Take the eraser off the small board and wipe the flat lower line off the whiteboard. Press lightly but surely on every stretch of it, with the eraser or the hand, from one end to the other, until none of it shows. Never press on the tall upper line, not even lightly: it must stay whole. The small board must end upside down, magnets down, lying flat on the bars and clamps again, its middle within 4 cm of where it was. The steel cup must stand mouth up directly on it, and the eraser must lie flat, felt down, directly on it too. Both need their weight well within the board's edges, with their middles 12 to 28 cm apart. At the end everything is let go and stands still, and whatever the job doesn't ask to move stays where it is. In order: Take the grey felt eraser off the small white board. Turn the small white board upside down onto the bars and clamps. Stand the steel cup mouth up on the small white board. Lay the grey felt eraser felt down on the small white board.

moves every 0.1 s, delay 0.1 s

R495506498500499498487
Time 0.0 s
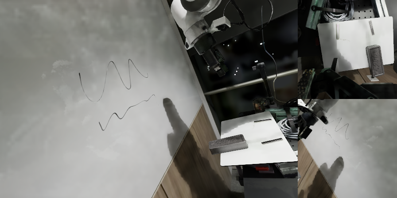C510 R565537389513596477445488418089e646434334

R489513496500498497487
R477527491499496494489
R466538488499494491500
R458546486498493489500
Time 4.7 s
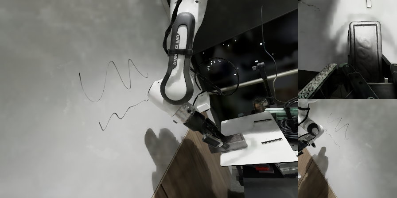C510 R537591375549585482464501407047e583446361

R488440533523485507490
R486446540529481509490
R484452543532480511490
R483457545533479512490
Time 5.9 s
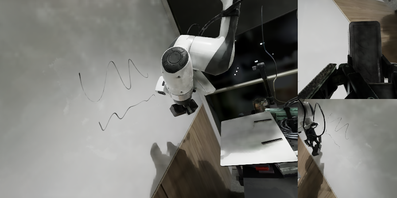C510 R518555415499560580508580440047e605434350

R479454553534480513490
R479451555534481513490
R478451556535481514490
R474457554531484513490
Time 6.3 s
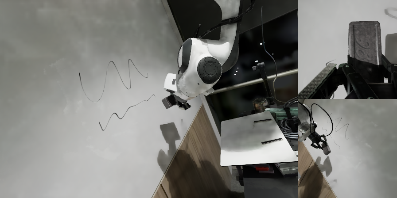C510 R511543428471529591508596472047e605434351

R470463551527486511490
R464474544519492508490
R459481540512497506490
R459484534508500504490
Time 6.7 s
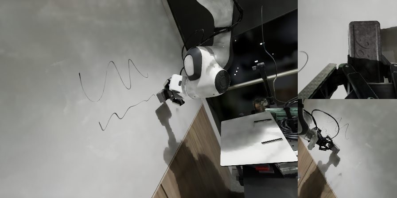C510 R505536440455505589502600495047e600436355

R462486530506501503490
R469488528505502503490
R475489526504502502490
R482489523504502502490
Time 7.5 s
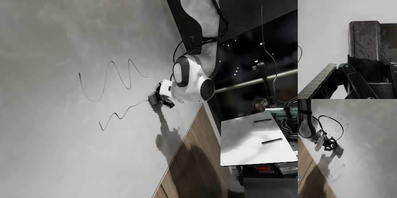C510 R495535446454501589499600498047e592440359

R493489515503502501490
R494491514503502501490
R495494509
R496495506
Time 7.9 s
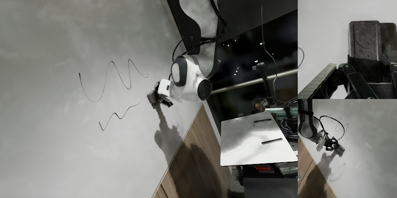C510 R494534448455500589498600499047e592440359

R496495506
R496495506
R496495506
R496495506
R496495506
R496495506
R496495506
R496495506
R496495506
R492494497
R487493488
R478491474
R469489459
R461488448
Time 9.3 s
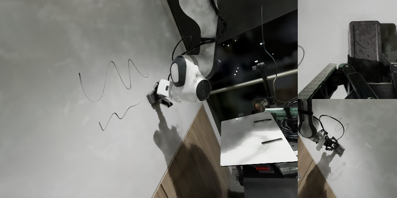C510 R493533446456500590499600499047e591440358

R457486443
R457486444
R459486446
R460487448
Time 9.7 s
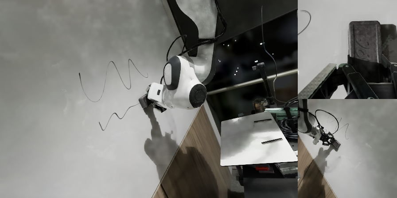C510 R483531431456500590499600500047e589440354

R461487449
R461490449
R461492449
R461494449
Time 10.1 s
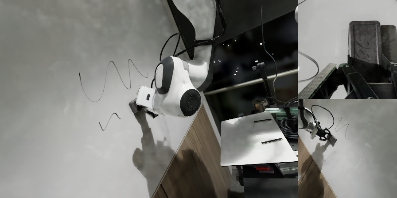C510 R473528416455499590499600500047e586442351

R461495449
R461495449
R461494449
R461493450
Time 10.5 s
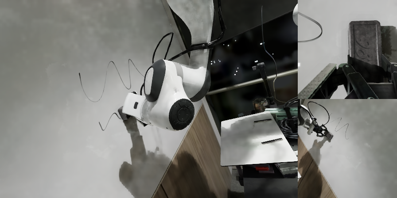C510 R464527402455499589498600500047e581445347

R462492450
R462493450
R462493451
R463495451
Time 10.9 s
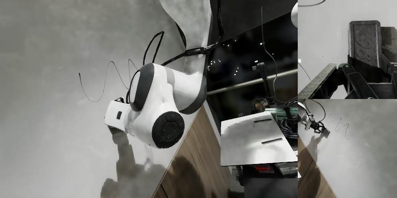C510 R454525387454499589498600501047e575449343

R465496451
R486501451
R507506451499503499490
R533517457492508496490
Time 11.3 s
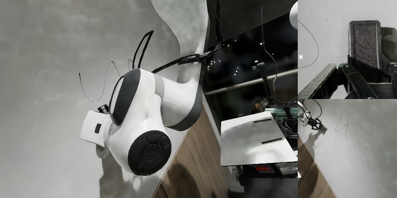C510 R445524373454498589498600501047e570453339

R551525461485513492490
R562530466477517489490
R567531470473519487490
R570530474471520486490
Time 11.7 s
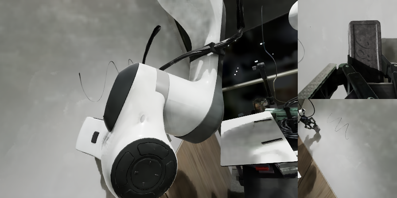C510 R456534361465517592503598483047e571453336

R569531475469520486490
R569534476468519486490
R569536476467519486490
R570537475468519486490
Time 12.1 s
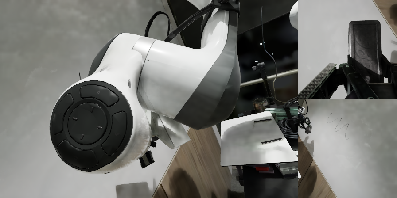C510 R473545353489550586507587451047e575449337

R572537475468519486490
R574537473468518486490
R575536473468518486490
R576535473468518486490
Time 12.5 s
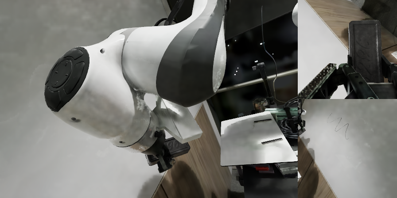C510 R489558345513577563503563423047e578446342

R576534472468519486490
R577534472468519486490
R577534471468519486490
R575535472470518487490
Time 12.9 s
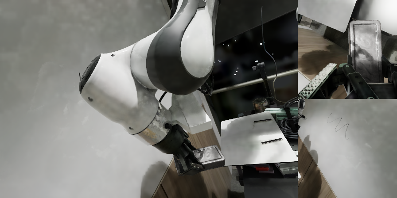C510 R507570337534590528491533406047e582444347

R573536472472517488490
R567540475477514490490
R561543477482511492490
R551549479489506494490
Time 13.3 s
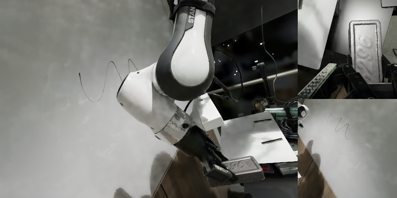C510 R522582331545589495477507403047e582444352

R544555479493503495490
R536549481496502496490
R531541484498501496490
R524525490500501497490
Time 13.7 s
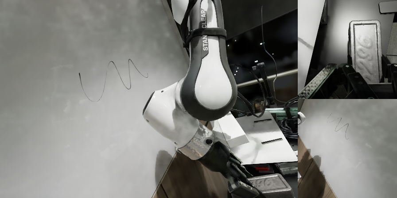C510 R531597327546588486473499404047e577448356

R519512494
R516502496502500498490
R515498497502499498490
R515497497502499498490
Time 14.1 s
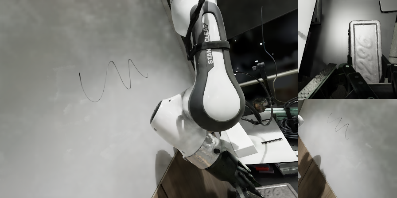C510 R532603325546587484472497404047e574451357

R515497498502500498490
R512496500502500498490
R507496502
R503496502
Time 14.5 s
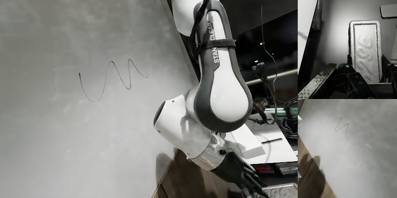C510 R536603324548587486473499404047e574450356

R501497501
R501498500
hold
hold
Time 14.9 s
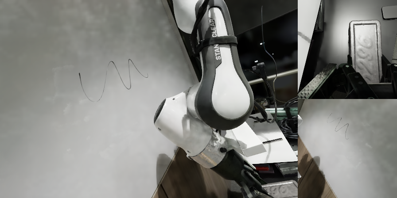C510 R536602325548587487473500404047e575449355

hold
hold
hold
hold
R499505499
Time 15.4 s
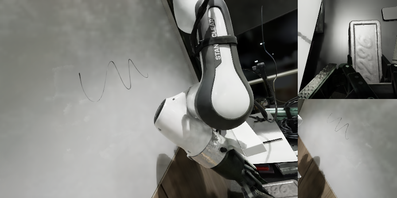C510 R536602325548587487473500404047e575449355

R499509499
R499515498
R498520498
R497521498
R495521498
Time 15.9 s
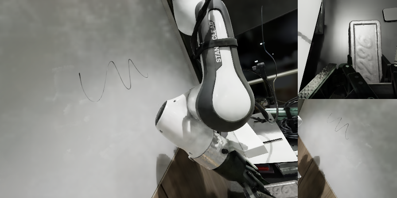C510 R538603325549586486473500404047e574450355

R493517498
R492514499
R492511499500499502523
R492509500501499502523
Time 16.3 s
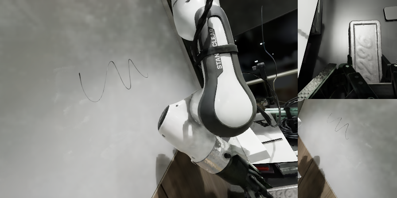C510 R538606324550586485472500404047e573452356

R492509500501499502523
R492509500501499502516
R490498501500500502507
R489486502
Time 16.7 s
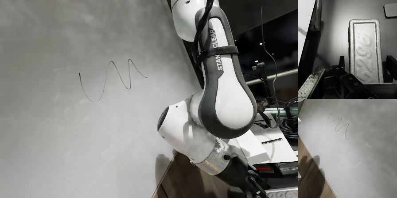C510 R537607324549586486473500404070e572452355

R484465505501500500500
R482447509502500499500
R482441516508502496500
R484443522514503494500
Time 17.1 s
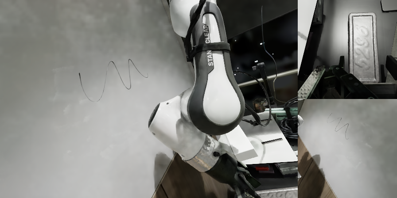C510 R531601326548587488473502404070e573451355

R488457531524505491500
R490472538531506489500
R490484542536507487500
R489491544537508485500
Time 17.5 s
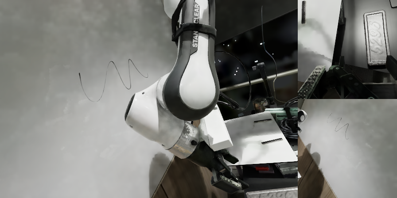C510 R527588336555583506469527409070e575449351

R486496544538509484500
R484499544538509484500
R483500544538509484500
R483499544538509484500
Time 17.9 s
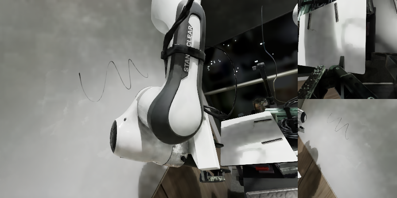C510 R524584350567567532469565430070e566458346

R482498543538510484500
R482498542538510484500
R485506535535508484462
R489514529532507483462
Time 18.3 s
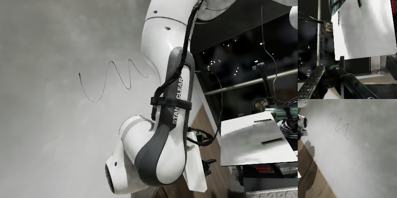C510 R521583365579539547476590464069e554476341

R496529518526505480465
R502541509521504479475
R505543502514503481485
R505540499510502483494
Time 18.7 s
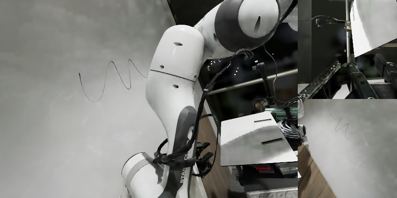C510 R521589372585511552493599491035e546501336

R502525497505502489500
R498511497501503493500
R496500498498503496500
R495494499496504497500
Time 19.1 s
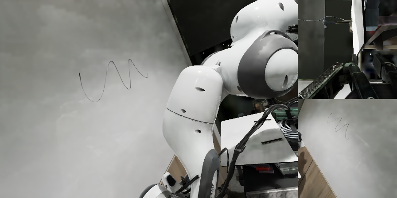C510 R523599372585497553503600501032e546521333

R497494499495504498500
R500495500495503497500
R503499500496503497500
R504501500497503498500
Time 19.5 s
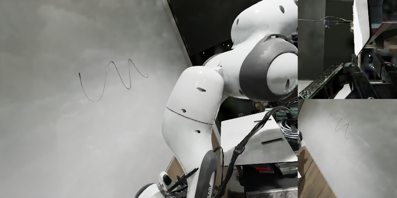C510 R521597371585498552503600500032e546523334

R504503500
R503503499
R502502497
R501501496
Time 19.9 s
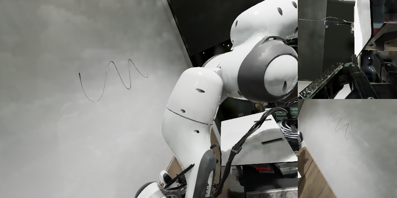C510 R522597372586497550505600498032e546523334

R500500497
hold
hold
hold
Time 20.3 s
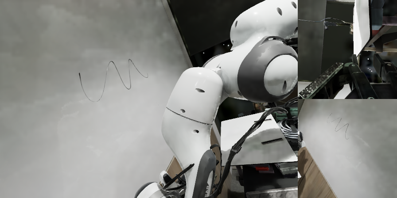C510 R522597371587497550505600497032e546523334

hold
R505499495
R510499490
R515498485
R518495483
R517493484
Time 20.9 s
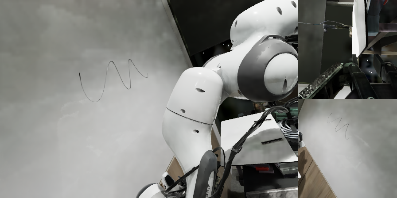C510 R524599368587497549505600497032e546523334

R516492486
R511494492501497501500
R508495497500497501500
R505497501
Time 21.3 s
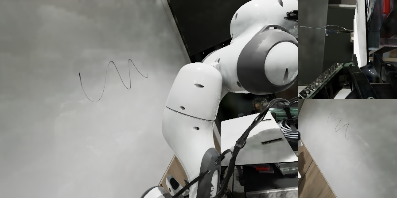C510 R527597364587496548506600498032e546519333

R504498503
R504498503500498502468
R503498503500498502468
R504497502500498501471
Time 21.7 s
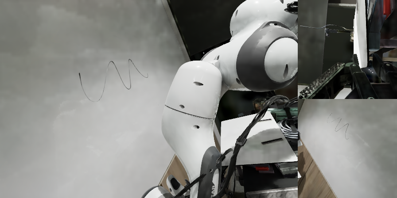C510 R527597364587497549505600497025e546517332

R504497502500499500481
R505499501501499499491
R504500501
R503501501
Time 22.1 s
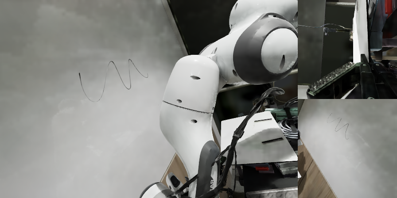C510 R528597364586498550504600497004e545514332

hold
hold
R498500500
R498500500
